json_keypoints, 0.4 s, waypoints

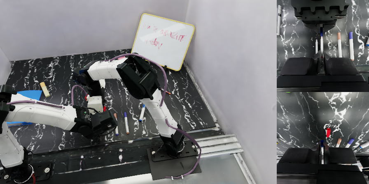R 247 6 36, 9 -2 -100, -5 -100 1, 10. L 159 10 43, 76 -3 -65, -5 -100 -2, 8. Camera -304 -102 765, 66 -10 -75, -15 -99 0
{"right": {"points": [236.6, 8.7, 155.5, 248.2, 21.7, 35.8, 246.6, -8.8, 36.2]}, "left": {"points": [68.2, 13.8, 121.5, 158.3, -3.6, 42.8, 159.8, 24.4, 43.3]}}

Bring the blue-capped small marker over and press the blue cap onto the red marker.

{"right": {"points": [232.0, 7.9, 156.4, 241.7, 15.7, 36.6, 240.7, -4.3, 36.9]}, "left": {"points": [68.7, 14.1, 121.3, 159.0, 0.3, 43.0, 160.1, 20.3, 43.2]}}
